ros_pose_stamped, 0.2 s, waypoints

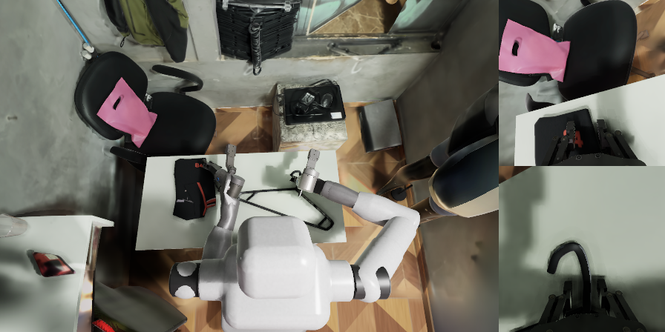R 401 -140 16, 27 -1 -96, -32 -95 -8, 32. L 487 269 30, 62 53 -58, 0 -74 -67, 29. Camera 15 54 1277, 34 2 -94, 1 -100 -2
right_pose: {position: {x: 0.4007, y: -0.1404, z: 0.0162}, orientation: {x: -0.977, y: 0.164, z: -0.137, w: 0.016}}
right_gripper: {position: 0.0318}
left_pose: {position: {x: 0.4868, y: 0.2688, z: 0.0299}, orientation: {x: -0.881, y: 0.120, z: -0.304, w: 0.341}}
left_gripper: {position: 0.0291}

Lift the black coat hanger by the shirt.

right_pose: {position: {x: 0.4000, y: -0.1414, z: 0.0134}, orientation: {x: -0.977, y: 0.166, z: -0.134, w: 0.015}}
right_gripper: {position: 0.0319}
left_pose: {position: {x: 0.4874, y: 0.2702, z: 0.0307}, orientation: {x: -0.881, y: 0.121, z: -0.303, w: 0.344}}
left_gripper: {position: 0.0280}
